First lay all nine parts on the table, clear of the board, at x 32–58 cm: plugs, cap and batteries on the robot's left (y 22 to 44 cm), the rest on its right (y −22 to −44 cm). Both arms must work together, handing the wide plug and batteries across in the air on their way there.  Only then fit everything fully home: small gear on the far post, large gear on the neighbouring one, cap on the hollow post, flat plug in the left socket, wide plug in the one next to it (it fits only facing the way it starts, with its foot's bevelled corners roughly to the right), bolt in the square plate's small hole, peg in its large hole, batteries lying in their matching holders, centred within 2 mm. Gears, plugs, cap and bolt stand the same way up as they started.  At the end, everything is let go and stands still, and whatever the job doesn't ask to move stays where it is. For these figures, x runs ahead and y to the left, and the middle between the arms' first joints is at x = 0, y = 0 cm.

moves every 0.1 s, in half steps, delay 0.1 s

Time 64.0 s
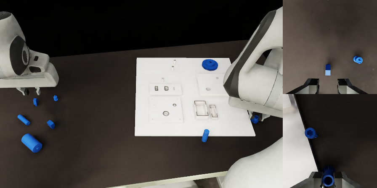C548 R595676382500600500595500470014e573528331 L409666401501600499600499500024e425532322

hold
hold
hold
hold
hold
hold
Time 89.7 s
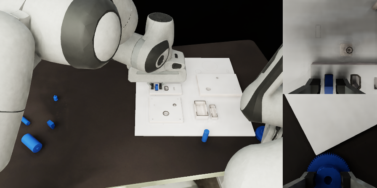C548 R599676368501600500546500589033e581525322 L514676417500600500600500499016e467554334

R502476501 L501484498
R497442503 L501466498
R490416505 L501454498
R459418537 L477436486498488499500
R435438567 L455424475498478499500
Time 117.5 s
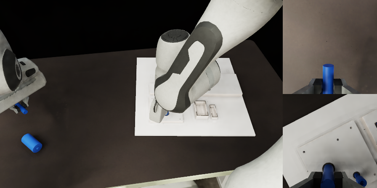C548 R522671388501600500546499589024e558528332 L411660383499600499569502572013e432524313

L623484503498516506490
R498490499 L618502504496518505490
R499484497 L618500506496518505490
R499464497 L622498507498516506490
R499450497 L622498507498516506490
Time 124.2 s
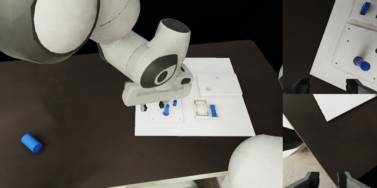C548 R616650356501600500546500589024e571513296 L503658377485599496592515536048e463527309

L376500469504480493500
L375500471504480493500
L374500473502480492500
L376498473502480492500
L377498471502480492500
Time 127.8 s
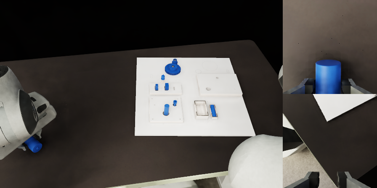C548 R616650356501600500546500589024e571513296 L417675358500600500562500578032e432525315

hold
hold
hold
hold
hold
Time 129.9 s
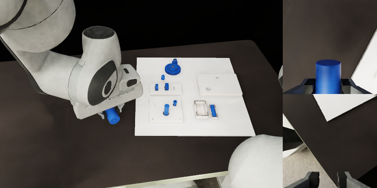C548 R616650356501600500546500589024e571513296 L484659374501600500591499542032e454522305

L618498531499520502490
L620498532500520500490
L618498531497520501490
L618498533500520500490
L618498533499522502490
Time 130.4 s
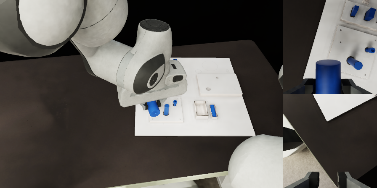C548 R616650356501600500546500589024e571513296 L515659382501600500597499523032e465530312

L620498532499522502490
L616498532497520501490
L611500535500518500490
L590510527500516500490
L575520522499514502490
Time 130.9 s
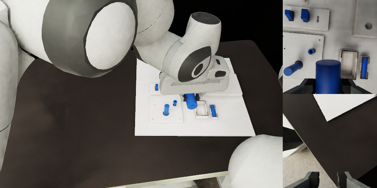C548 R616650356501600500546500589024e571513296 L545660389501600500600499505032e476541318

L544526514499510502490
L525526512500508500490
L507518504
L501510503
hold
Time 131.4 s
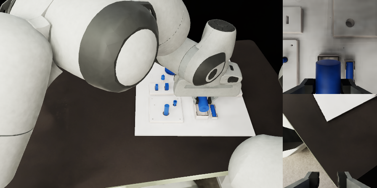C548 R616650356501600500546500589024e571513296 L551667391501600499600499499032e481549322

hold
hold
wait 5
L500504500
L500508500
L500512500
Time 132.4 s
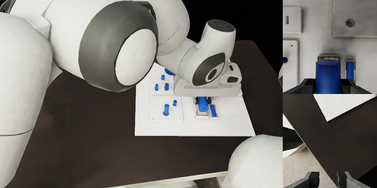C548 R616650356501600500546500589024e571513296 L551667391501600499600499499032e481550322

L501512503
L503512503
L503512503
L501514503
L502512501
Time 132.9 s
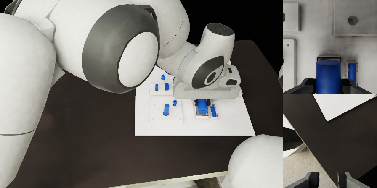C548 R616650356501600500546500589024e571513296 L551669391501600499600499499032e481551323

L501512503
L501512503
L501512503
L501510503
L501508503
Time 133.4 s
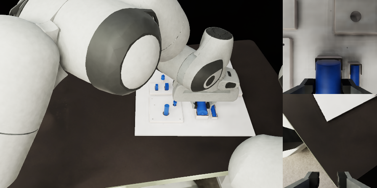C548 R616650356501600500546500589024e571513296 L551672391501600499600499499032e482553324

L501508503
L501506503
L501502503
hold
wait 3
L502502501500500500514
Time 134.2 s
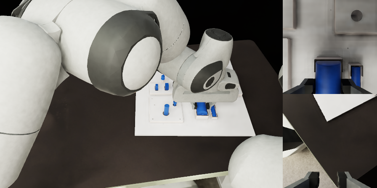C548 R616650356501600500546500589024e571513296 L551673391501600499600499499032e482553324

L502500501500500500509
L500500500500500500507
L500498500
L498492499
L500484500
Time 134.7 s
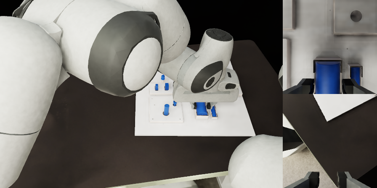C548 R616650356501600500546500589024e571513296 L551673391501600499600499499037e482552323

L498466499
L499454497
L496426499
L494404498
L467398506
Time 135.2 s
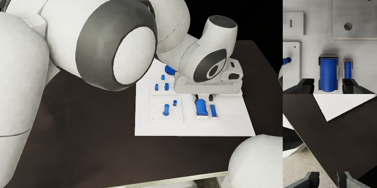C548 R616650356501600500546500589024e571513296 L551658392501600500600499499037e478545320

L439404514
L404446526
L392474529
L397500526
L411502524
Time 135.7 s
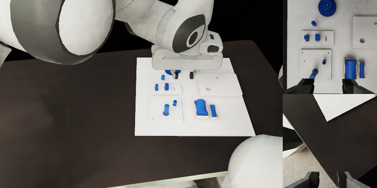C548 R616650356501600500546500589024e571513296 L528644399500600499600500499037e467534316

L431498518
L443498513
L466500508
L478500503
L494500500
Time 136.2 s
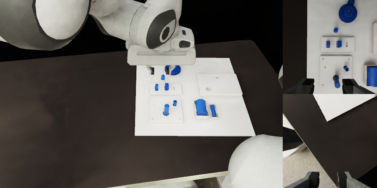C548 R616650356501600500546500589024e571513296 L515644403500600499600500499037e462531316

hold
hold
hold
hold
hold
hold
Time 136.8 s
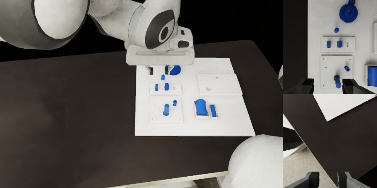C548 R616650356501600500546500589024e571513296 L515644402501600499600499499038e462531316

hold
hold
hold
hold
hold
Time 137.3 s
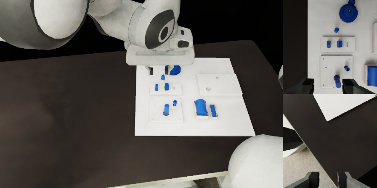C548 R616650356501600500546500589024e571513296 L515644402501600499600499499038e462531316

hold
hold
hold
hold
hold
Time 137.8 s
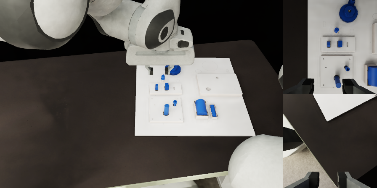C548 R616650356501600500546500589024e571513296 L515644402501600499600499499038e462531316

done
